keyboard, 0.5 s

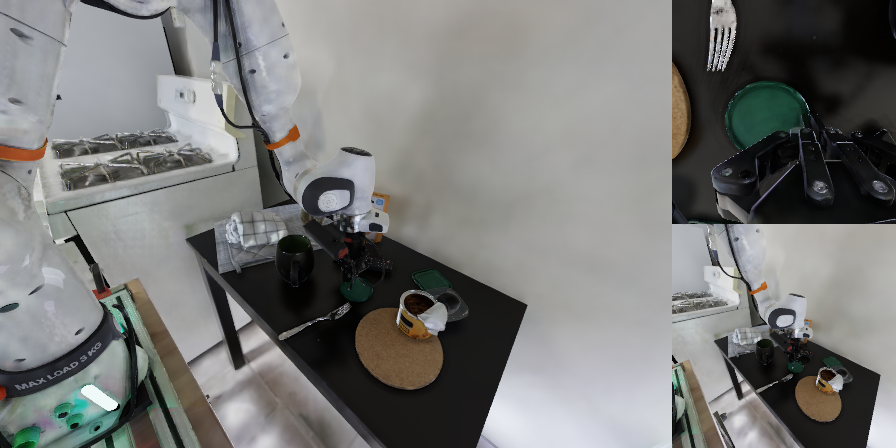R 48 495 523, 0 100 -3, -56 2 83, 3. Camera 510, 2 53 85, 100 -3 0

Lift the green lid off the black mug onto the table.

> x3
